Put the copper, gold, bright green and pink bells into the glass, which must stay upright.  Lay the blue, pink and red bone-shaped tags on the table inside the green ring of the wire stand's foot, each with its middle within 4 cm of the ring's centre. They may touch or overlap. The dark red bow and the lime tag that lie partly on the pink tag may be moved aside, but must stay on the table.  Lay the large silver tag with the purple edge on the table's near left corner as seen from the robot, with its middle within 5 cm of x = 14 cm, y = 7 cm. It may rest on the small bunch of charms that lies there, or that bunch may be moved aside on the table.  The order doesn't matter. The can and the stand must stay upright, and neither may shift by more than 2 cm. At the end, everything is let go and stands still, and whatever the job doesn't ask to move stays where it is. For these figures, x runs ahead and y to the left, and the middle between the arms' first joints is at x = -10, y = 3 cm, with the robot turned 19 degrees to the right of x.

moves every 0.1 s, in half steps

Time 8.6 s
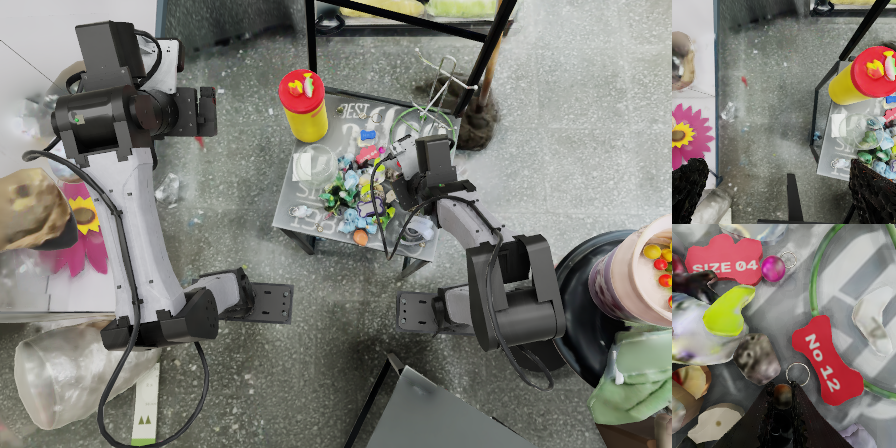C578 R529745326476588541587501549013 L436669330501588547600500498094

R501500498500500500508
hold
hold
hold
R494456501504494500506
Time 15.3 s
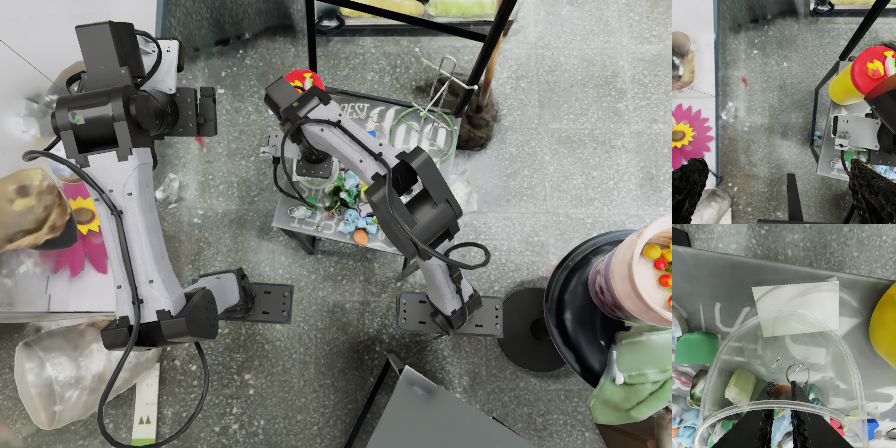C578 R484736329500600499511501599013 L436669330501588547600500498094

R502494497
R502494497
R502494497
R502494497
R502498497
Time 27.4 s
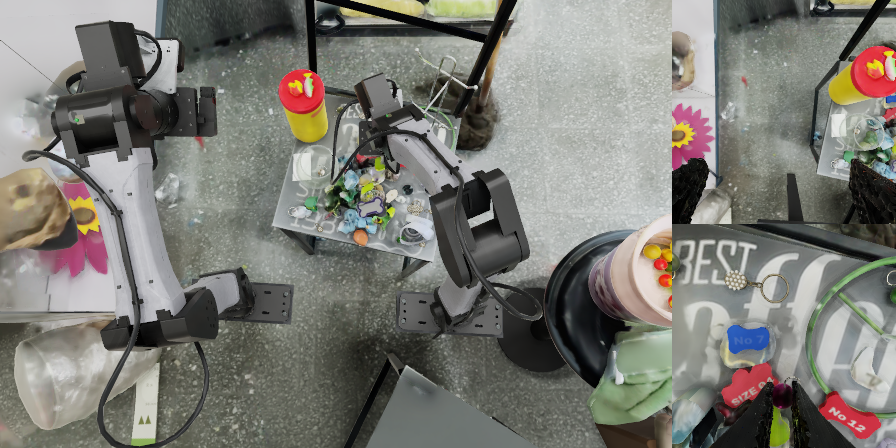C578 R518736344499595532600500501014 L436669330501588547600500498094

R497488498
R498498496
R496502495
R497502498
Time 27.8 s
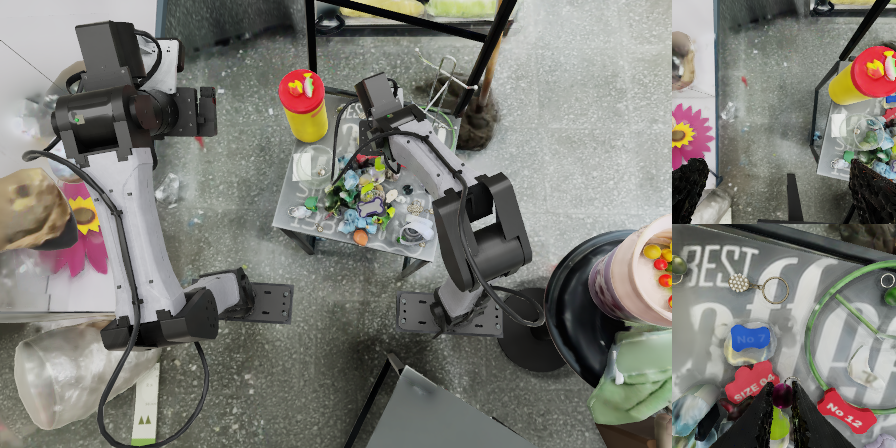C578 R518735343499595532600501501014 L436669330501588547600500498094

R497502498
R496502500
R496502500
hold
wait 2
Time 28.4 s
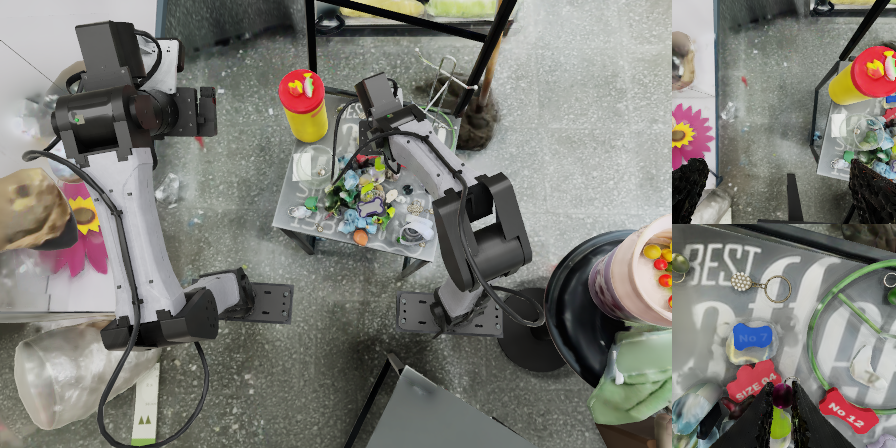C578 R517735343498595532600501501014 L436669330501588547600500498094

hold
R490496475492486497500
R479492451483470496500
R466478435482458495500
R456464429482452495500
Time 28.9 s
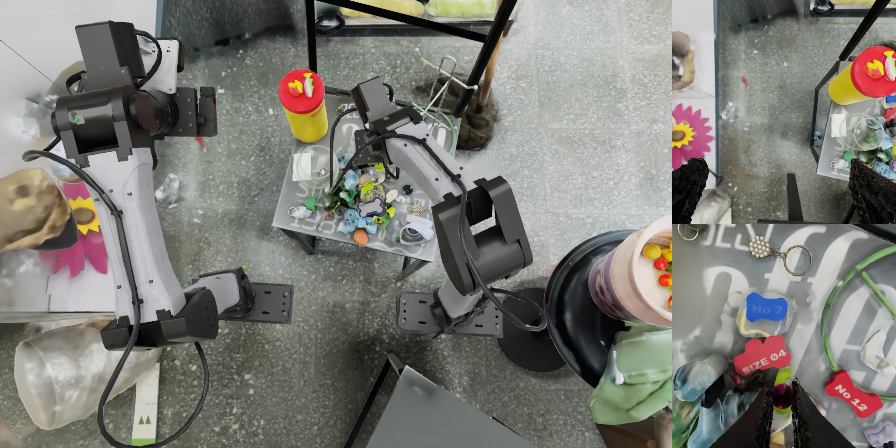C578 R515735337497597525599500515014 L436669330501588547600500498094

R449454431486448496500
R445446438489448495500
R444450443487448494500
R445456445485448493500
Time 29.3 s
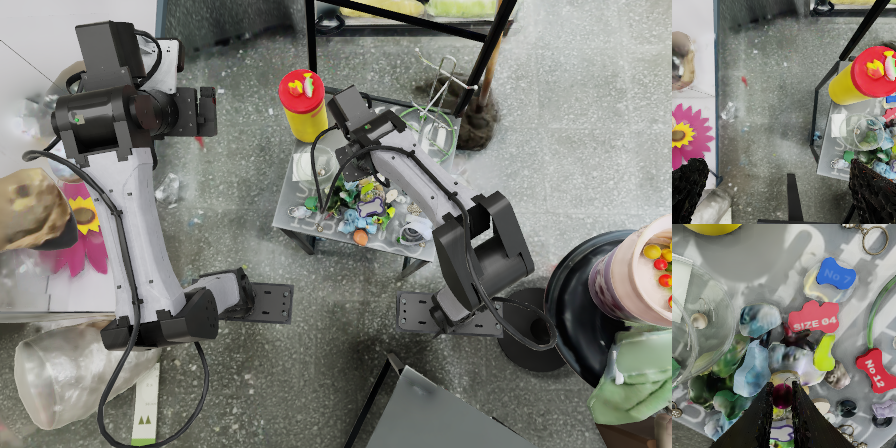C578 R506728327493598517591499541014 L436669330501588547600500498094

R442466446485448490500
R441476443484450487500
R434482443484448485500
R432490447485448483500
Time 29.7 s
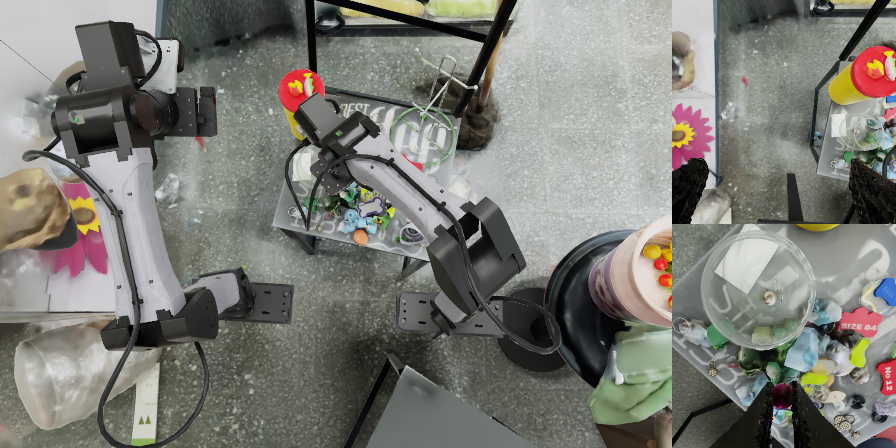C578 R494722320493599512577498564014 L436669330501588547600500498094

R456500462486464484500
R464500474485464486500
R465498484485460486500
R470500514484456487500
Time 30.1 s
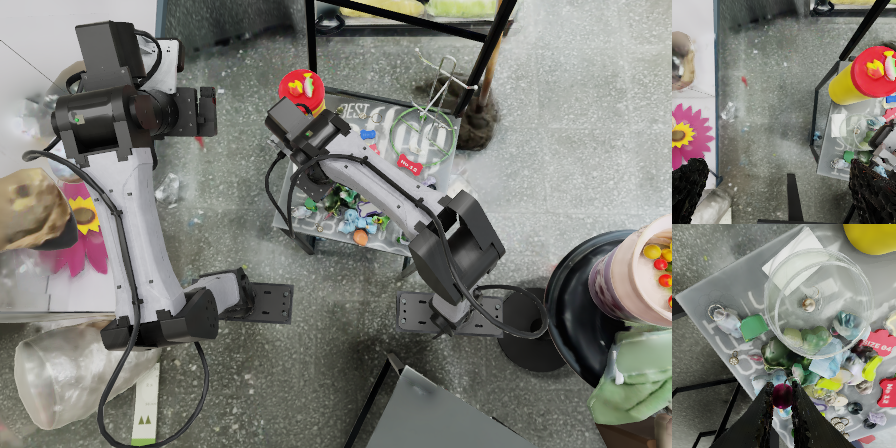C578 R487720317496600507562497578014 L436669330501588547600500498094

R482504536482456488500
R494526553487464491500
R501542560490474493500
R506544542492484495500
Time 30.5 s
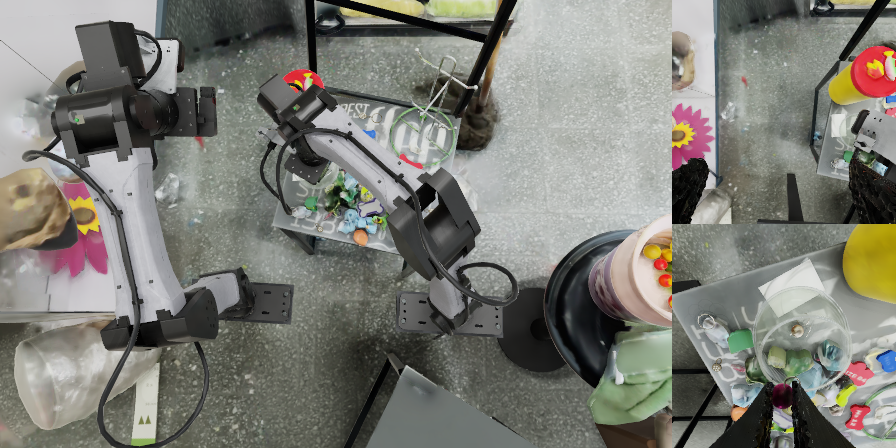C578 R485722325498600503549499587014 L436669330501588547600500498094

R499550528494490498500
R494552517496492500500
R492558516
R496566514
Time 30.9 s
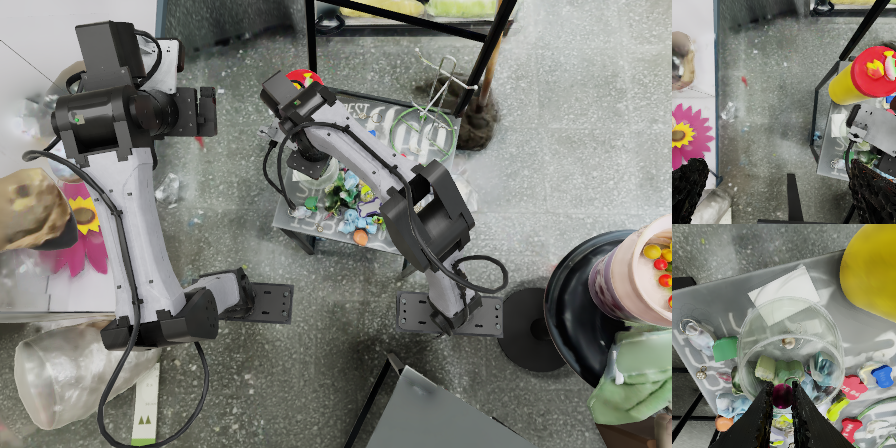C578 R484726327498600502545499589014 L436669330501588547600500498094

R501562510
R499554509497502498500
R498548506
R497548505498504499500
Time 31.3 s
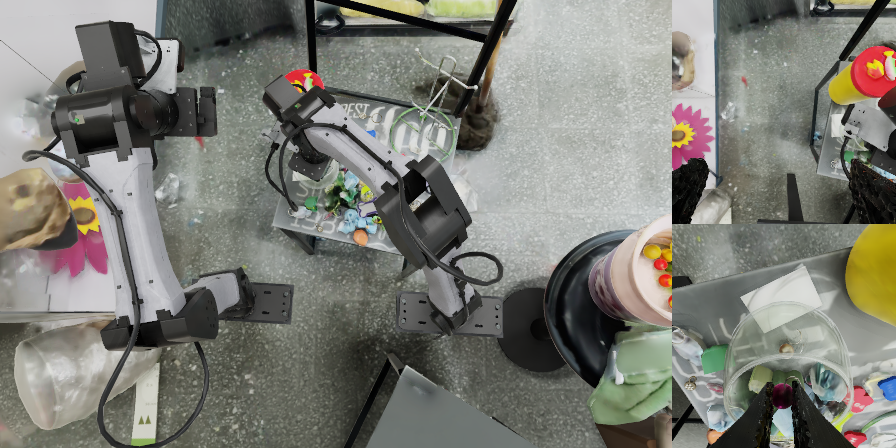C578 R484731328498600503544499590014 L436669330501588547600500498094

R498544503
R496532507500506500500
R492522509503506499500
R493520507
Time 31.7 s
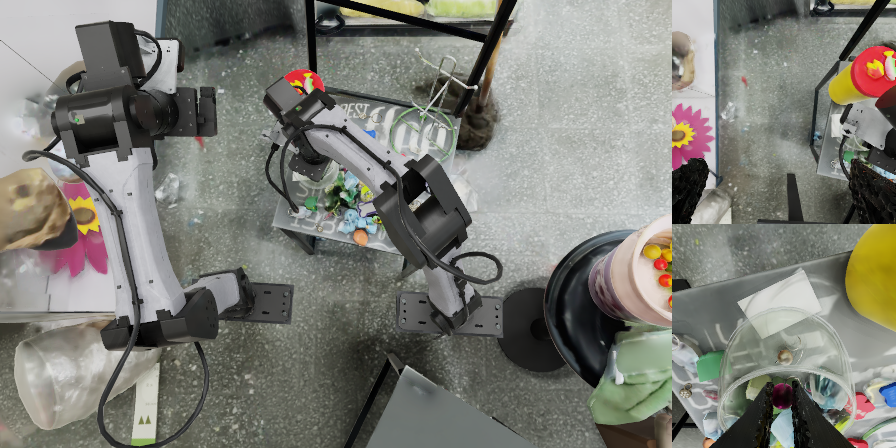C578 R484732329497600504544498590014 L436669330501588547600500498094

R497520505501506498500
R500520504499506497500
R501520506499506497500
R502520504499506497500
R502520504499506497500
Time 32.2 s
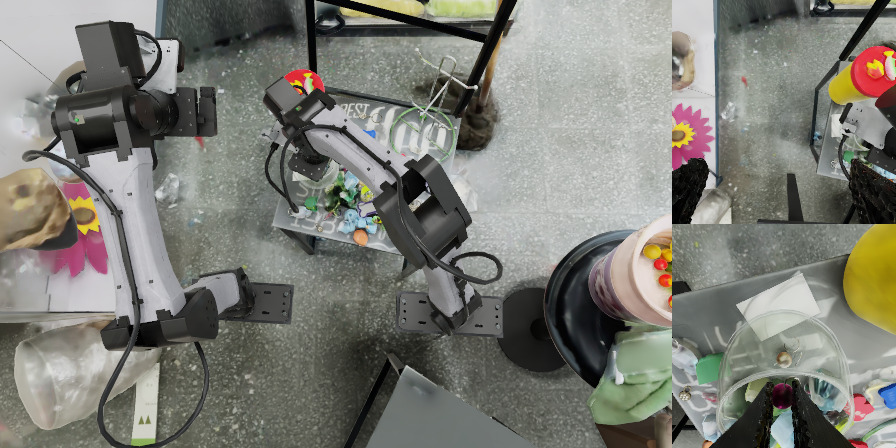C578 R484732329496600504545498589014 L436669330501588547600500498094

R502518501498506496500
R502516501498504496500
R502514501
R501506503
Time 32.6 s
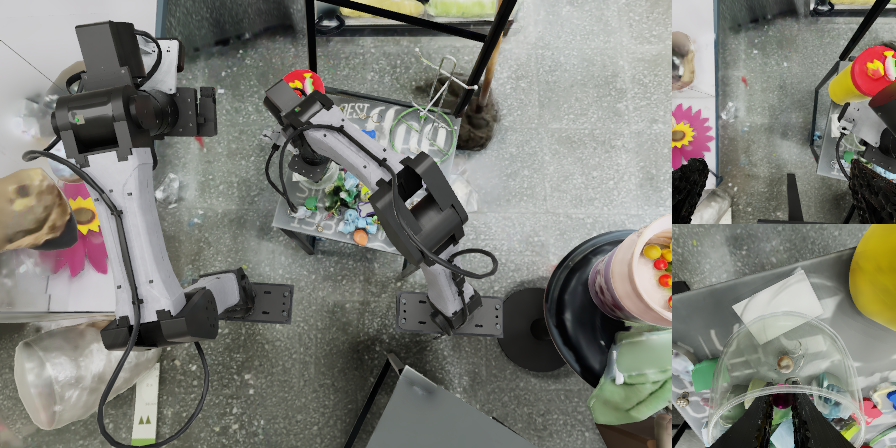C578 R484735329498600503547499588014 L436669330501588547600500498094

hold
hold
hold
hold
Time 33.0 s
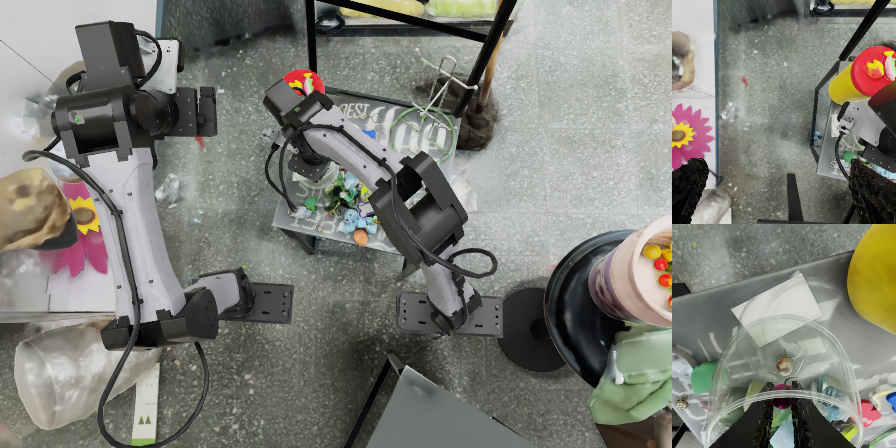C578 R484735329497600503547498588014 L436669330501588547600500498094

R499498502500500500514
R499498502500500500507
hold
hold
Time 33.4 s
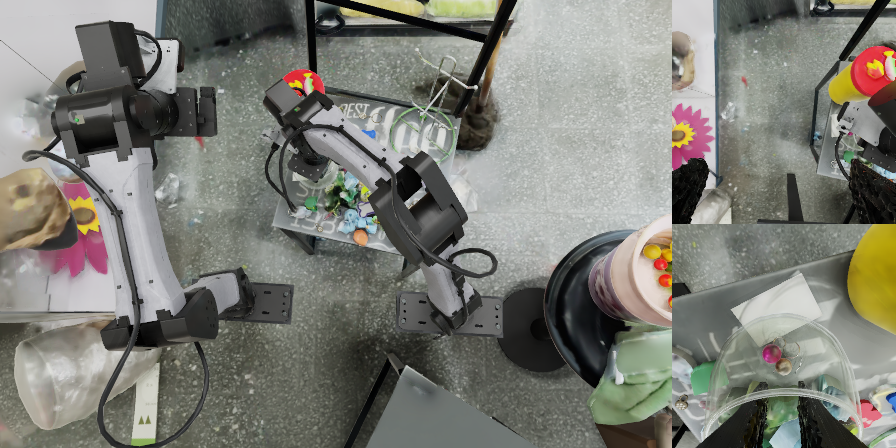C578 R484735329497600503547498588022 L436669330501588547600500498094

hold
R499496502
R499496502
R504458498
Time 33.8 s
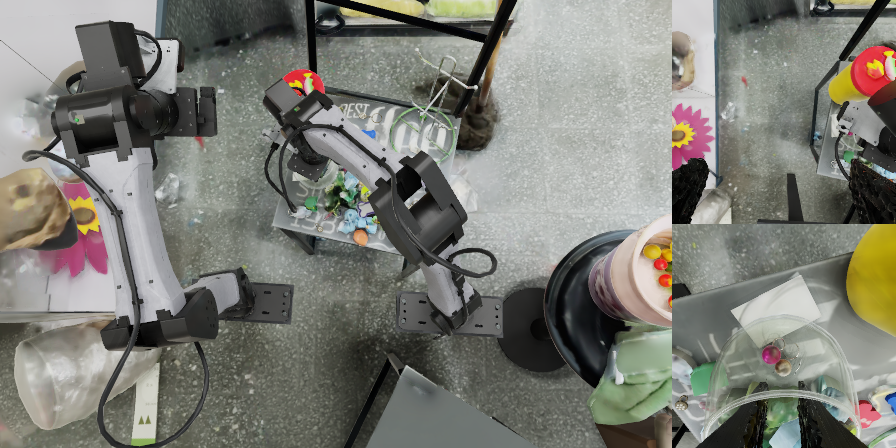C578 R483734329497600504547498588022 L436669330501588547600500498094

R508422495502500501500
R509402487502502501500
R512396474502506501500
R509406460505514503500
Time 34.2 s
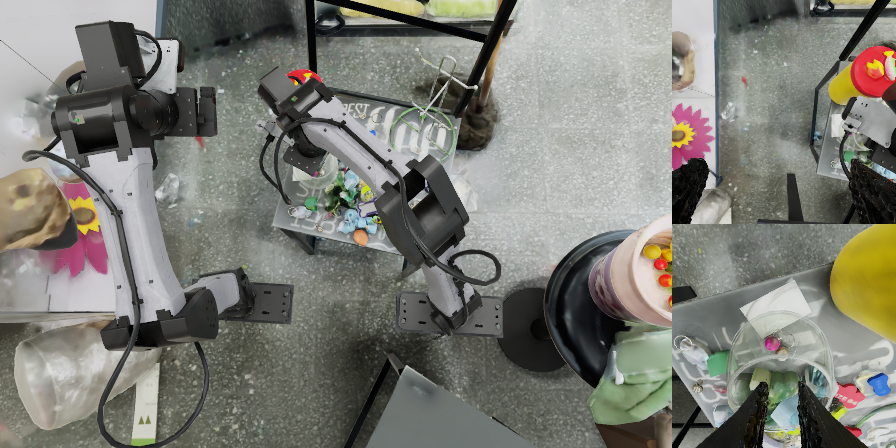C578 R483725330496600504549498587022 L436669330501588547600500498094

R505418456508520505500
R485432443516530513500
R472444432519540515500
R471464427519546519500
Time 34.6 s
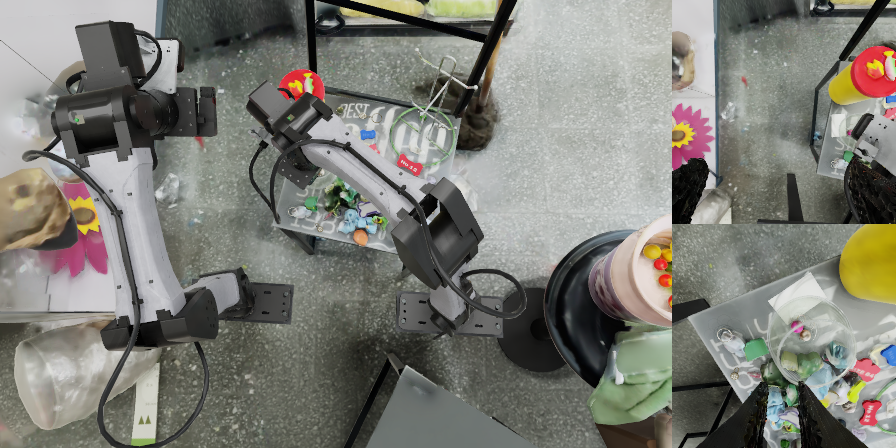C578 R479717320494599509559496581022 L436669330501588547600500498094

R470474433521552523500
R480484454523554524500
R486486470523556524500
R496490488524556525500
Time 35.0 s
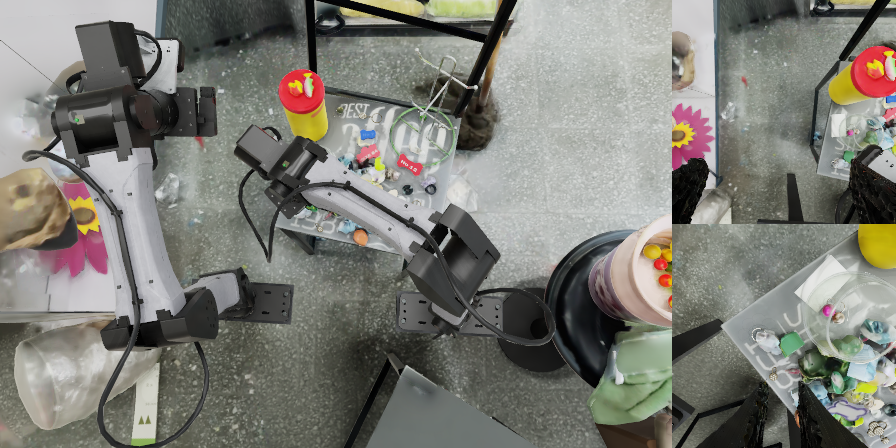C578 R477718310491598517576496565022 L436669330501588547600500498094

R500492496524558525500
R506494499524558525500
R502494501526558526500
R503502502527556525500
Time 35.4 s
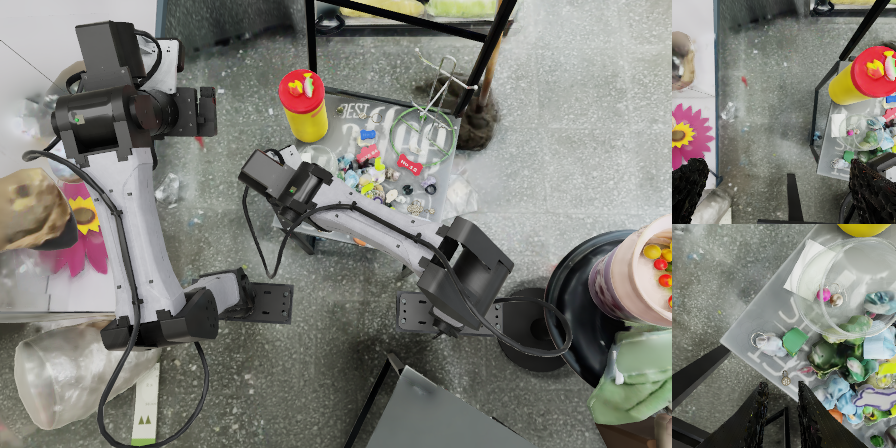C578 R478721307491596527590497543022 L436669330501588547600500498094

R505508503528556523500
R507520507529554518500
R507526512526550515500
R505522515523540512500
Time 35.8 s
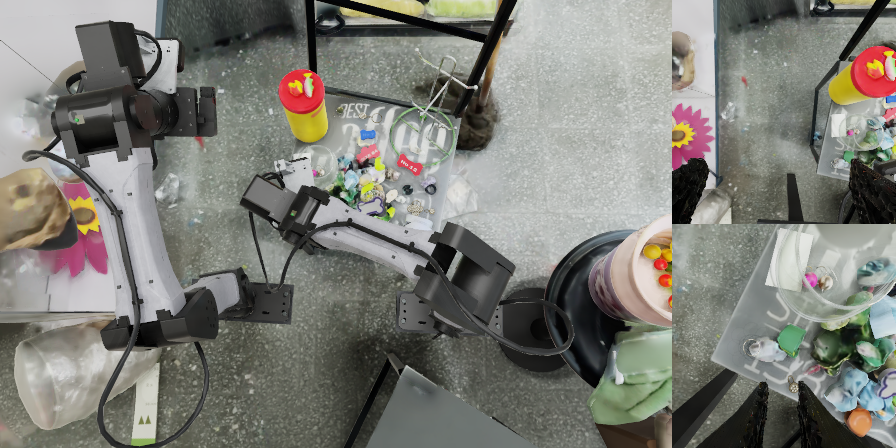C578 R479727305494593536598498521022 L436669330501588547600500498094

R505522518520530510500
R509528515516522505500
R511532512511516502500
R510530511510512499500
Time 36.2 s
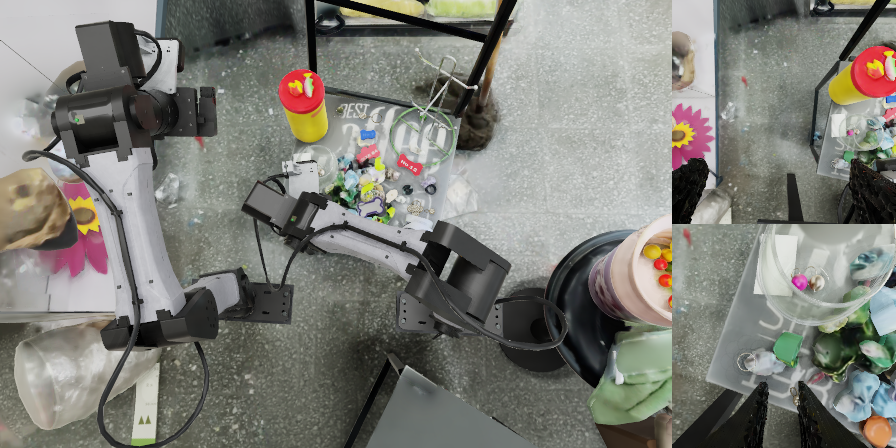C578 R480731307496591540599500510022 L436669330501588547600500498094

R508524510509510501500
R509522508510508499500
R510518507508506498500
R511518502507504497500
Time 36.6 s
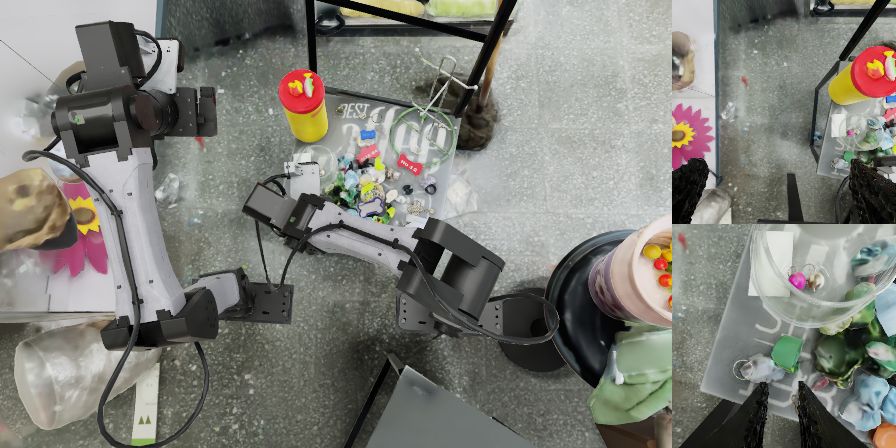C578 R480733307497591541600500507022 L436669330501588547600500498094

R511520498504500498500
R511516498
R511512498
R507508500
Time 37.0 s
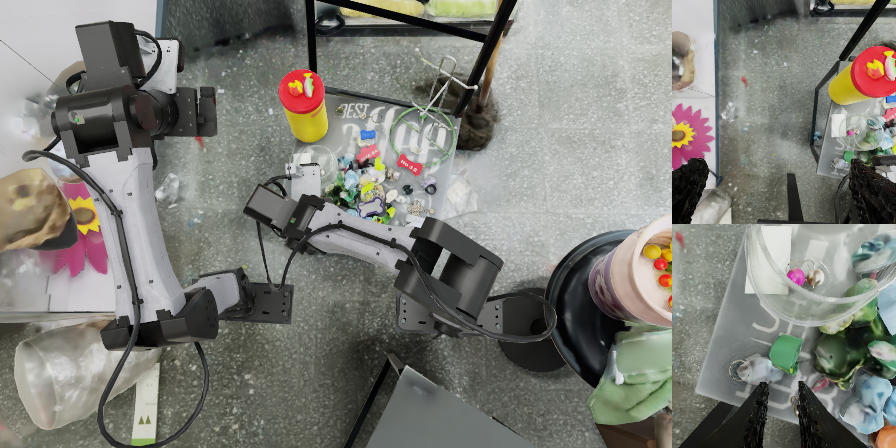C578 R480735307497591541600500507022 L436669330501588547600500498094

R507508500
R510508499
R510508499
R507506500
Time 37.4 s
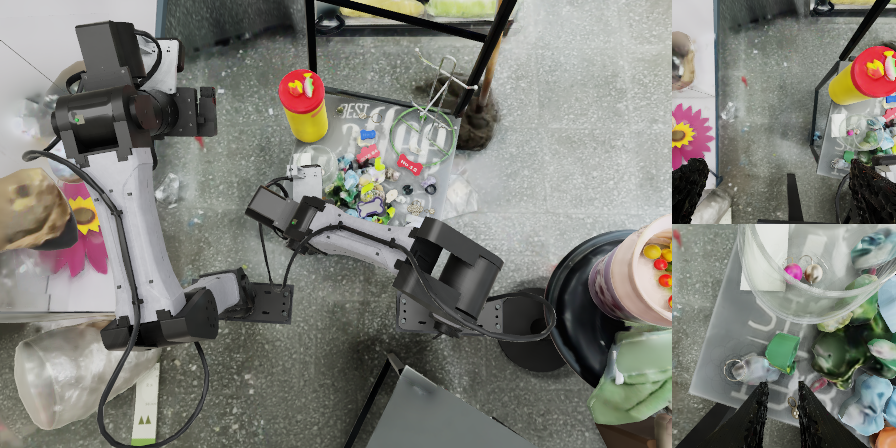C578 R481736307498591541600500507022 L436669330501588547600500498094

hold
R501496503
R502496504
R503498502
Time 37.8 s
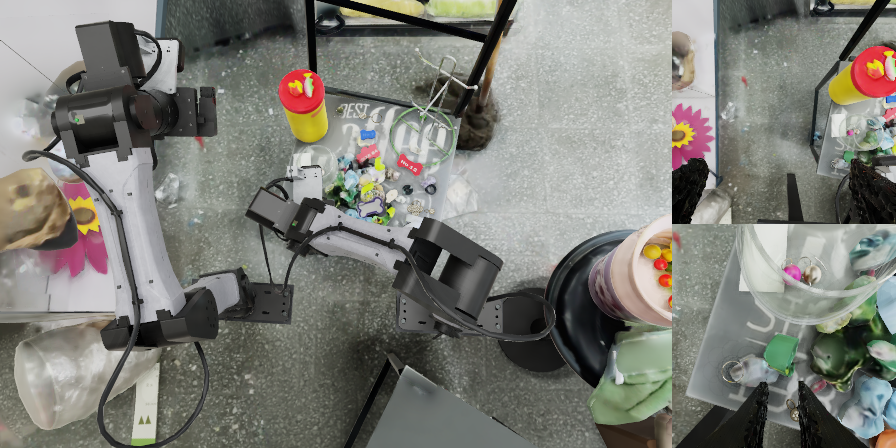C578 R481736307498590543600499507022 L436669330501588547600500498094

R502496501
hold
hold
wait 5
R497492508500512500513
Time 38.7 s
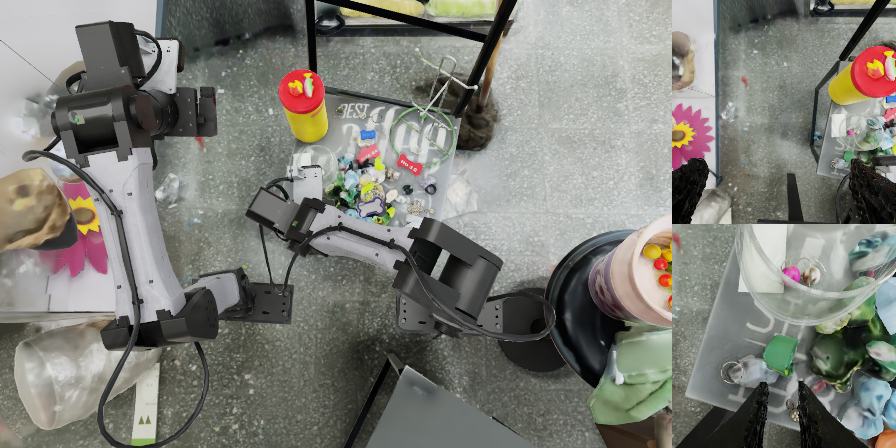C578 R481736307498590543600499507025 L436669330501588547600500498094

R495484516497522501513
R495486523497534501508
R497494527496540500500
R508512522493542496500
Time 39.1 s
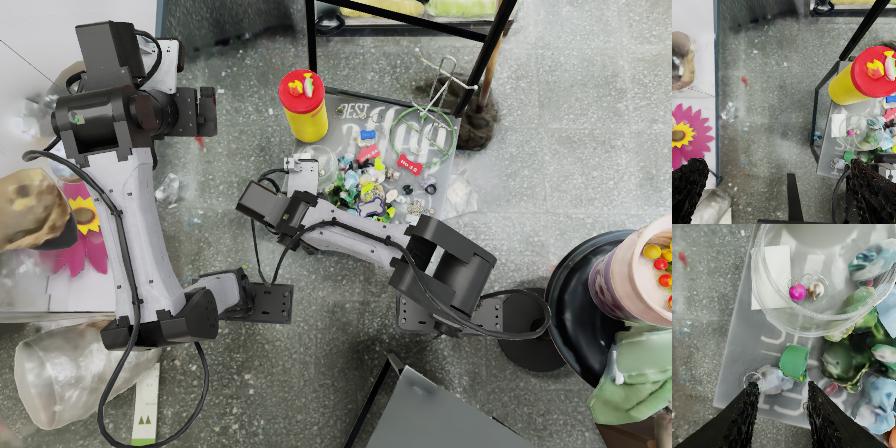C578 R478733310499590543600503496035 L436669330501588547600500498094

R517518518493544493500
R514518516492540495500
R511518516493536496500
R512530515494526494500
